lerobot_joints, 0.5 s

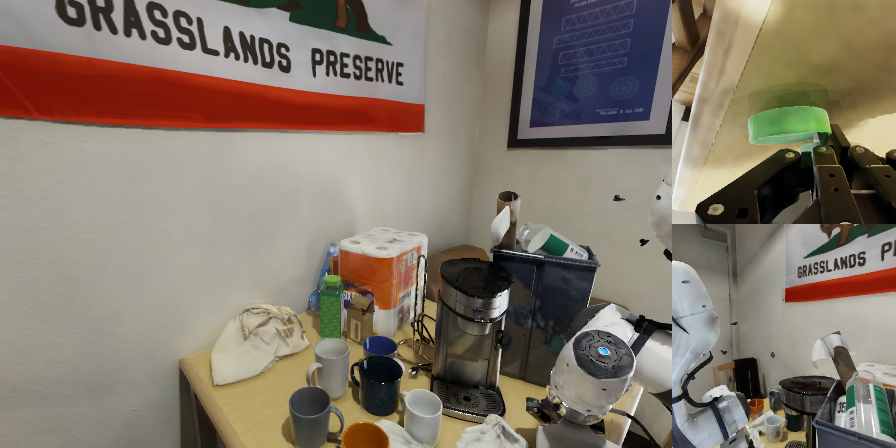R joints -11 25 -2 -139 -100 154 149, 457 -140 30, 23 -49 -84, 91 42 0, 4. Camera 299 584 600, 76 -61 -22, -63 -78 0
{"j1.pos": -10.7, "j2.pos": 25.1, "j3.pos": -1.6, "j4.pos": -139.0, "j5.pos": -100.1, "j6.pos": 154.1, "j7.pos": 148.7, "grip.pos": 4}

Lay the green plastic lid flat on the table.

{"j1.pos": -9.6, "j2.pos": 25.4, "j3.pos": -2.6, "j4.pos": -138.4, "j5.pos": -101.4, "j6.pos": 153.1, "j7.pos": 150.4, "grip.pos": 0}
